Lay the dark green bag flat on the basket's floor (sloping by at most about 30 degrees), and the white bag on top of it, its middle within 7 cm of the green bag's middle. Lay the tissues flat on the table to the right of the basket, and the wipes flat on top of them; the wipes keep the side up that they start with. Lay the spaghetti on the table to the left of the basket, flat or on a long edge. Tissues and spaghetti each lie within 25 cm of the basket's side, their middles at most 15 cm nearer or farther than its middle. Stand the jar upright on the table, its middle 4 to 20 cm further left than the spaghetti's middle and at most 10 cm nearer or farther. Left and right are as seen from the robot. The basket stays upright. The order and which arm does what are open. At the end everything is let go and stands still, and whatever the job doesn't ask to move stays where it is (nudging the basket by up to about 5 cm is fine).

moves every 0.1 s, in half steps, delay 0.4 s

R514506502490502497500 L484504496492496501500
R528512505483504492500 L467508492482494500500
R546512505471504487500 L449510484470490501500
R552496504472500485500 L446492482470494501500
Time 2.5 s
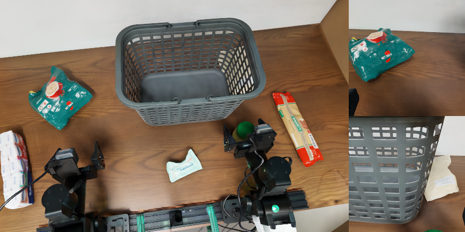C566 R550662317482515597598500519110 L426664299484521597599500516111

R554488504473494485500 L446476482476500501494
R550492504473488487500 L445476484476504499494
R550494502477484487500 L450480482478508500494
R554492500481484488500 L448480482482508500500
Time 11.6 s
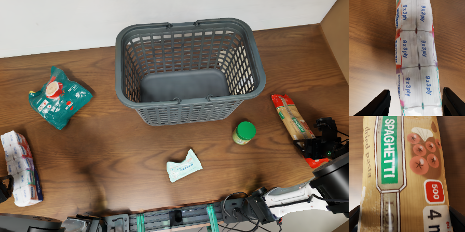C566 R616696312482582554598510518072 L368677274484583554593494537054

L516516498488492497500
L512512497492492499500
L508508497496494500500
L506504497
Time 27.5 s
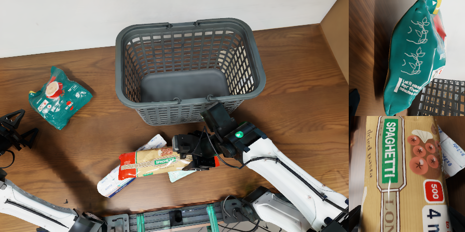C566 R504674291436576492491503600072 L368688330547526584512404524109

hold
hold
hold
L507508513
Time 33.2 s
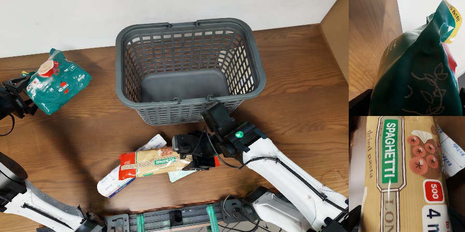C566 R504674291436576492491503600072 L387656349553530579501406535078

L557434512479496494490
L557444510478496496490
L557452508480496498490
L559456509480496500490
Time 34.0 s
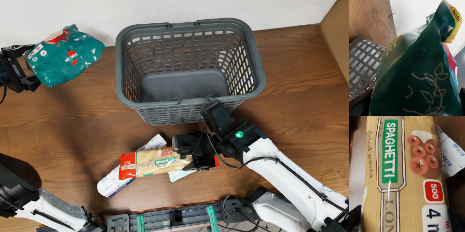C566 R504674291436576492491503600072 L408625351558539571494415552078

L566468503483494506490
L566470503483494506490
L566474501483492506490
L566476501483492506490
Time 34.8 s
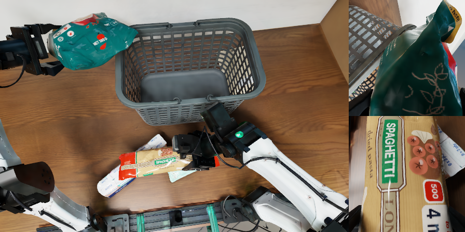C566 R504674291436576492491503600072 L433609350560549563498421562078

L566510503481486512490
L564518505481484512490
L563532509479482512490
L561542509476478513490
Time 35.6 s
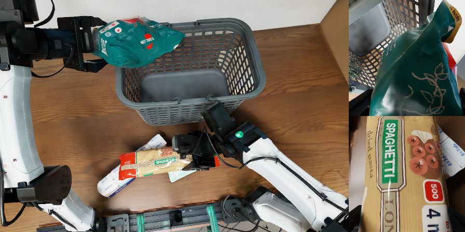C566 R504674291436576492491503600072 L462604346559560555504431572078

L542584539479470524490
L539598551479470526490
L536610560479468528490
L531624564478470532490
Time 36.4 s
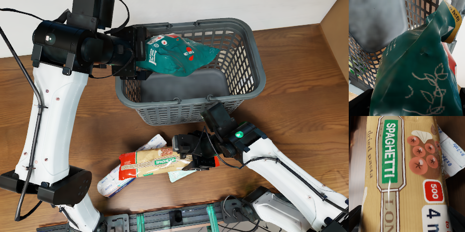C566 R504674291436576492491503600072 L486615344548574548504444583078

L506630553492476539490
L499638546491478541490
L490644537491480543490
L484644532491480543490
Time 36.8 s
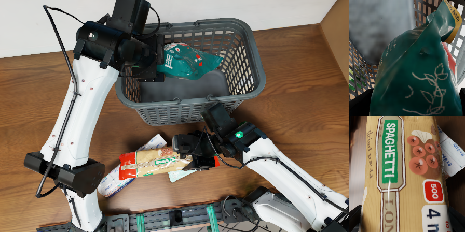C566 R504674291436576492491503600072 L493627349538581545504450586078

L481644530489482543490
L477638528490482539490
L473614525492484535490
L473606521491486531490
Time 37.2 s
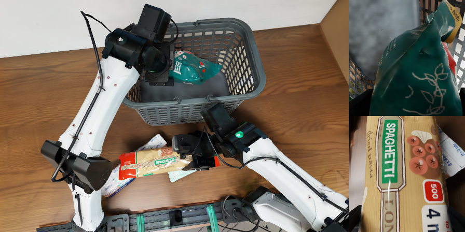C566 R504674291436576492491503600072 L497640352528585544506452588078

L476598519491488529490
L478596520491490527490
L478598520491490527490
L478592520493490525490
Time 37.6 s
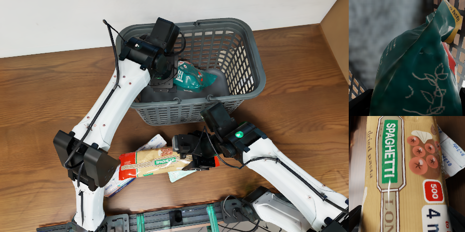C566 R504674291436576492491503600072 L497652354520589541508457590077

L476586517493490525490
L476582517493490523490
L474576515495490524490
L474576515495490524490
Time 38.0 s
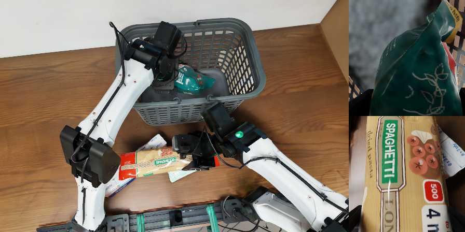C566 R504674291436576492491503600072 L497658355519591538508460591077

L474578515495490524490
L474580515495490524490
L474580515495490524490
L473576511495490524490
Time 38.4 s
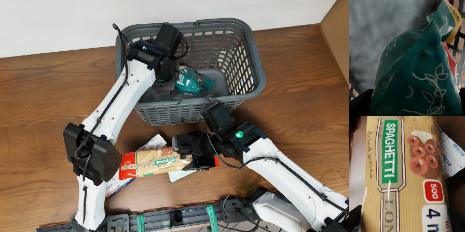C566 R504674291436576492491503600072 L498661356518591537508461592077

L473570511495490524490
L473566511495490524490
L473562511497490524490
L473562511497490524490
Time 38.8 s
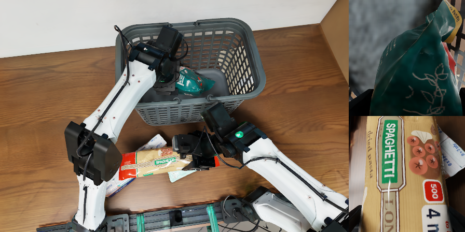C566 R504674291436576492491503600072 L498663356518591537508461592077

L473556511498490522490
L475536509500492520490
L477518508502492516490
L477516508502492514490
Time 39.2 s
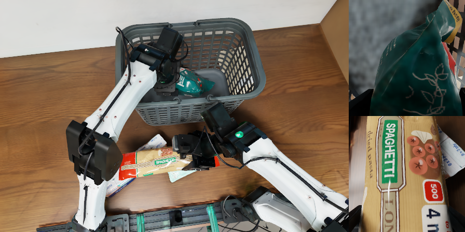C566 R504674291436576492491503600072 L498665357517592536509462592077

L481512506501494510490
L481510504499494508490
L486510502499496506490
L488508501
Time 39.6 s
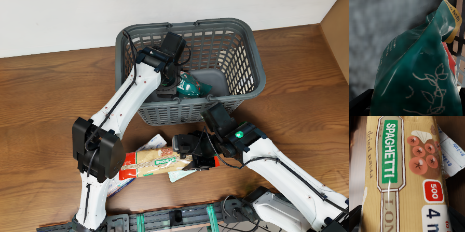C566 R504674291436576492491503600072 L498670357512593536510463592077

L492506499
L494506497
L496506498
L496504498
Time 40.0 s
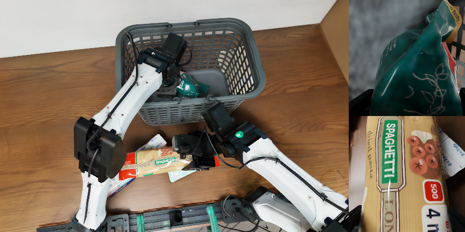C566 R504674291436576492491503600072 L496670357508592537510462592077

L496504498
L496504498
L496504498
L496502498
L496502498
L496502498
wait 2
L498506500496500500514
L498512500494500499507
L500516500492500499521
L517508508498504498513
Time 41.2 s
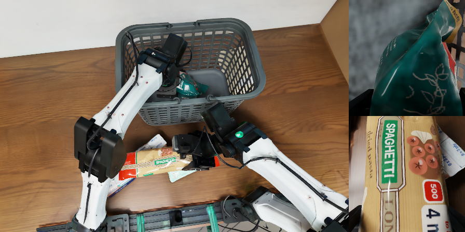C566 R504674291436576492491503600071 L496671358507592538510462592077

L526478503504508496508
L530452499511510493500
L532432498515510492500
L533418496517510492500
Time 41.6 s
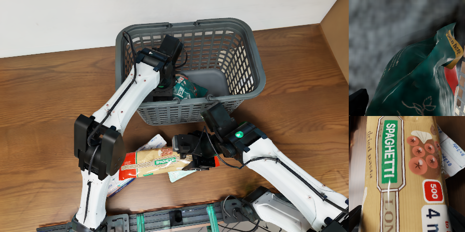C566 R504674291436576492491503600071 L492675356504595531507469595095

L531402491521508490500
L533386492523508491500
L535368494527508489500
L534358500527508491500
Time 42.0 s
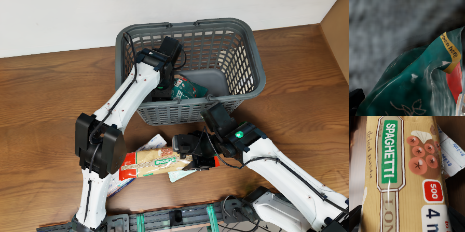C566 R504674291436576492491503600072 L491677355502596528507472596099

L531336511535520490500
L532358516536520488500
L529360513535530490500
L524364503533544494500
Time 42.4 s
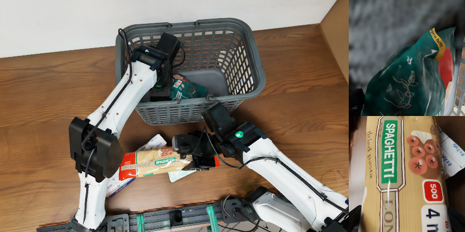C566 R504674291436576492491503600072 L490669353503595530505470595099

L518358500535556496500
L515368488530564497500
L519372476530568497500
L524378466530572499500
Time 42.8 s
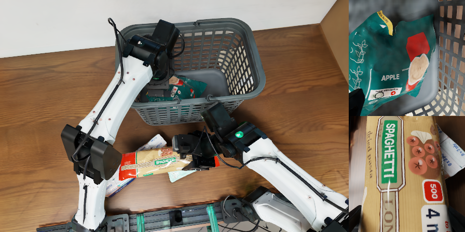C566 R504674291436576492491503600072 L490656355506592538508461592099

L525384456530574499500
L525394453530574501500
L522404446528574503500
L521418442528574505500
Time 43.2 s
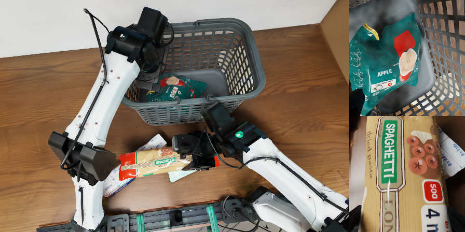C566 R504674291436576492491503600072 L486645355513590542527456585099

L521426442525572507500
L521426440527572507500
L521426440530572505500
L517430436530572505500
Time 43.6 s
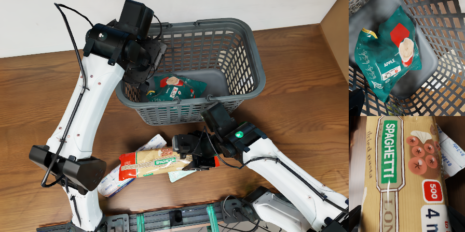C566 R504674291436576492491503600072 L484636350523587544550451571099

L515430433530572505500
L517434434532572506500
L517436434532572506500
L516442431532572506500
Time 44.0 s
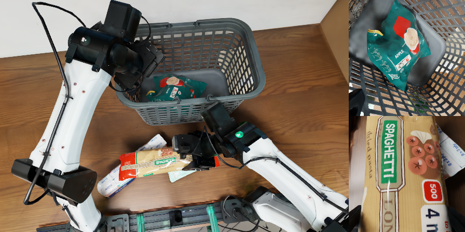C566 R504674291436576492491503600072 L482631342530586542569450553099

L516444431534572506500
L516448431534572506500
L514450429534572506500
L514456431536572504505
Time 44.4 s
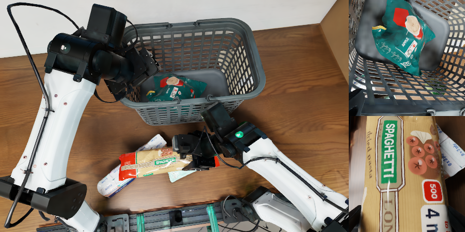C566 R504674291436576492491503600072 L479627334537585538582451529099

L514460431536572504505
L514464429536572502500
L514468431536572502500
L514472431536572502500
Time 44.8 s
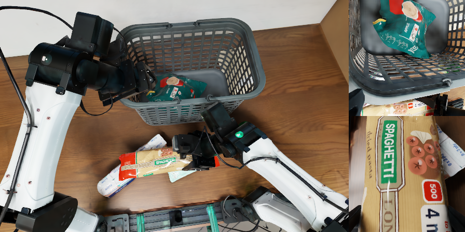C566 R504674291436576492491503600072 L476626325542584534589454503100

L513476433536574502500
L515480435536574500500
L515484437538574498500
L517488439538572498500
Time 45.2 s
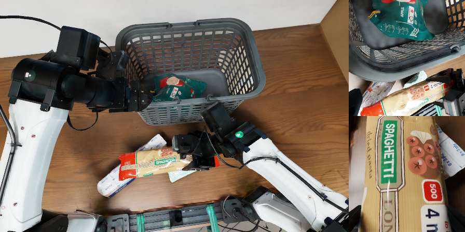C566 R504674291436576492491503600072 L473626316547583529588459476103

L519490440539572496500
L518494444541572496500
L518500446541572494500
L520504448541572494500
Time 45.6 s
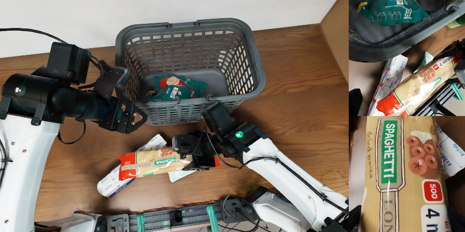C566 R504674291436576492491503600072 L470630307551583522580465451103

L522506450541572492500
L523510454543570491500
L523514458545570491500
L525522460545568489500
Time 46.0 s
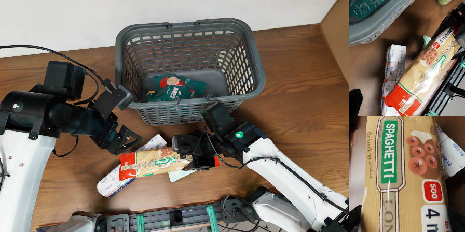C566 R504674291436576492491503600072 L468635299554583516564471429103

L526530465544568489500
L529536471540558486500
L532532481536550486500
L532516487530538487500
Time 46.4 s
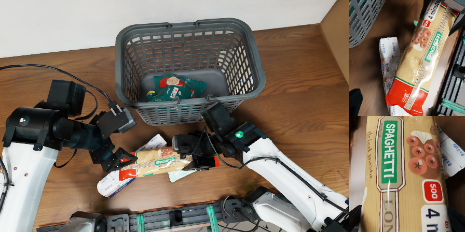C566 R504674291436576492491503600072 L467644292557582509543479412103

L531506493526530487500
L532502498522524486500
L532500498519520488500
L532494498517518488500
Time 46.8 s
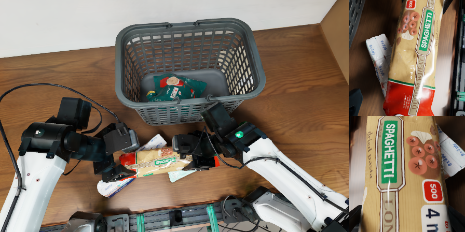C566 R504674291436576492491503600072 L467655288559580504523488404103

L532484498517518488500
L532482498515518488500
L532484500515516488500
L534486500515516488500
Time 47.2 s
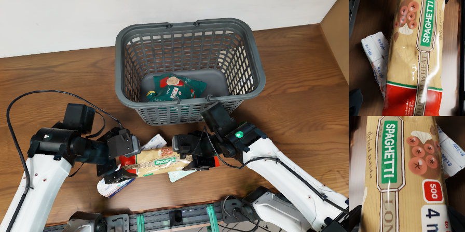C566 R504674291436576492491503600072 L467661288560580504520491402103

L534486500515516488500
L534484500515514488500
L532478500513514487500
L530472497513514487500
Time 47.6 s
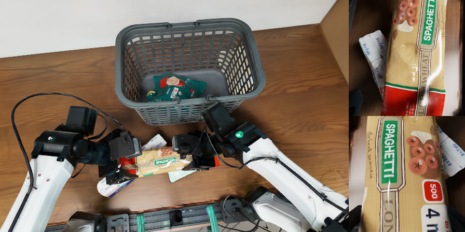C566 R504674291436576492491503600072 L467664287560580504519491402103

L530470499513514487500
L530470499513514487500
L530470499513514487500
L530468499513514487500
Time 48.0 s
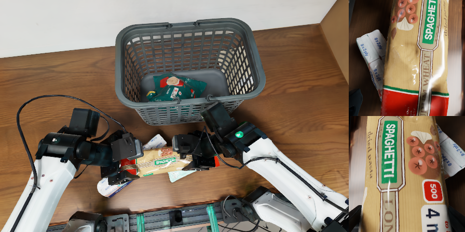C566 R504674291436576492491503600072 L468666287560580505518492402103

L524472501511510489500
L516478504509508493500
L509484507508506497500
L505486507506504499500
L501490508506502499500
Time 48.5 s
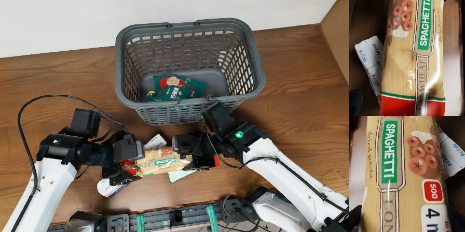C566 R504674291436576492491503600072 L470665287562578504515493401103

L499494506
L500498504
L498498504
hold
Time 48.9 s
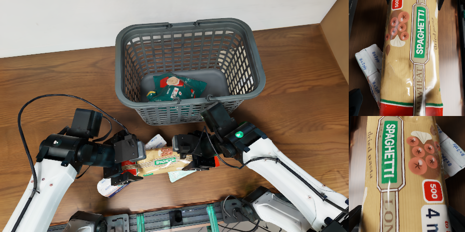C566 R504674291436576492491503600072 L472663287564576505513495401103

hold
hold
hold
L508512501
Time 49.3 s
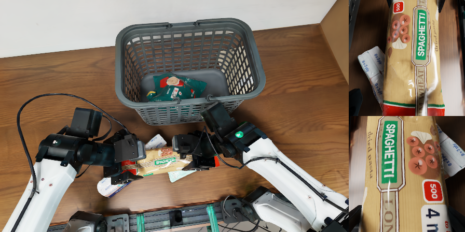C566 R504674291436576492491503600072 L472663287565576505512497401103

L516524504
L524542499
L527564489488498503500
L526572483483496504500
L524572485481494506500
L518566484481492508500
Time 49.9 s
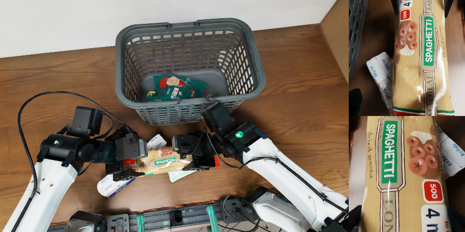C566 R504674291436576492491503600072 L474662290566575509510503401103

L512562483481490510500
L500550482483490510500
L494544483483492508500
L490538485485494508500
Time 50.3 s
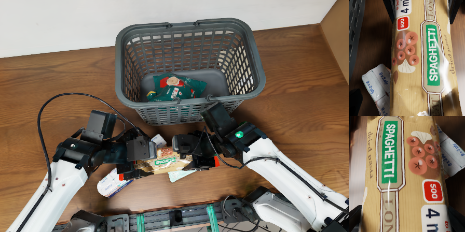C566 R504674291436576492491503600072 L480668291568573509508504400103

L490536485487494509500
L490534485487494509500
L490534485487496507500
L493526489491496507460
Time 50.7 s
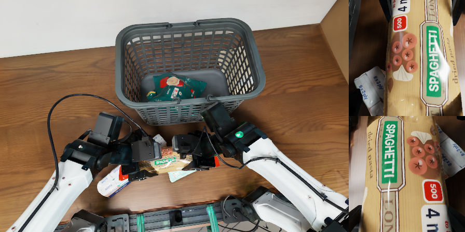C566 R504674291436576492491503600072 L482671291567574508510502400103

L497516494494498503460
L498508498498498502460
L498506500498498502460
L496506498498498502460
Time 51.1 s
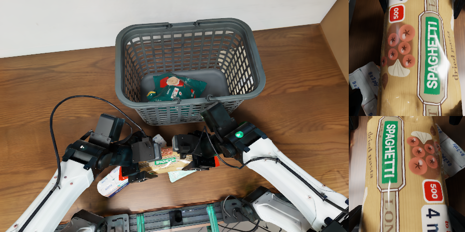C566 R504674291436576492491502600072 L481673289566575506511499401093

L498506498498498502460
L498506498498498502460
R500500500500500500536 L496504498
R498500500500500500536 L496504500
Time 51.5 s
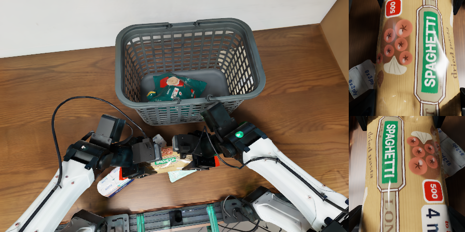C566 R504674292436577492491502600072 L481674289565576506511498401076

R500500500500500500528
R508514503499502492500 L513474508507504491490
R509520505499504490500 L523462509508508483490
R509520505499504490500 L523462507508508483490
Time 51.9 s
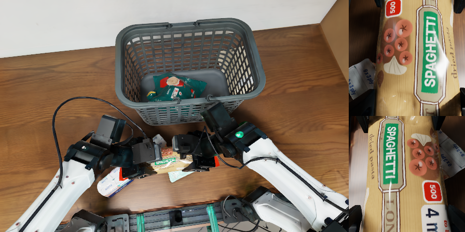C566 R503673291435575492490502599092 L480676288563578505513496401076

R523500507499504490500 L523464507508508483490
R535478508499504492500 L519466508509506487490
R543450513 L497470506509506489490
R545432515510496501500 L474482501505504492490
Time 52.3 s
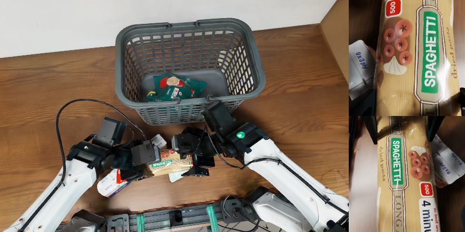C566 R503671291433574491489502599106 L478680288559581504515494401076

R541422513514496504500 L456492495502502498490
R535416510513496506500 L448498496502498500490
R531420508511498505500 L450494496504498500490
R523418513510506503488 L448494494504494498490
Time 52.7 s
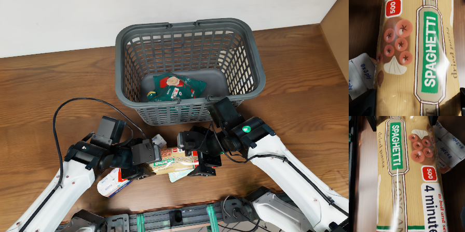C566 R509668291438578489494509599106 L480676288564577505513496401076

R516416516506516499488 L447494492504490500490
R514420518502520496494 L451496492504488500490
R513426526497532492492 L443500488500482500490
R510430535491542489492 L433504485498476500490
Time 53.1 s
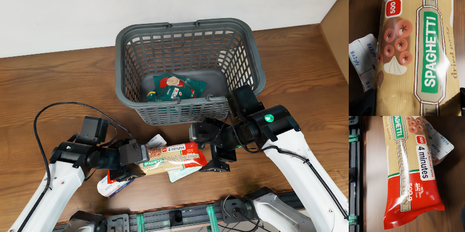C566 R516655292438578492496507600103 L471675288563577507517495402076

R509456529491536489500 L449508484496482500490
R506462533489540489493 L450512480496478500490
R504460537485544488494 L442516475492472499490
R498456550485550488491 L428520476492462499490
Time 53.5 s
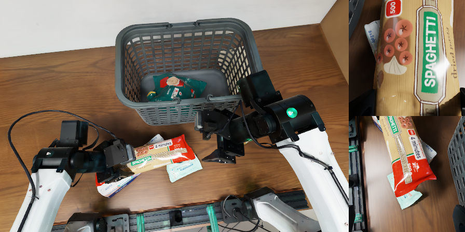C566 R517640295438579501506504600089 L461672288562577517527499404076

R498460556483554488493 L428526474490460499490
R497474562481556488491 L432532474488458497490
R494482568483556490494 L437536473486458496490
R494494572483558490491 L442540477484458496490
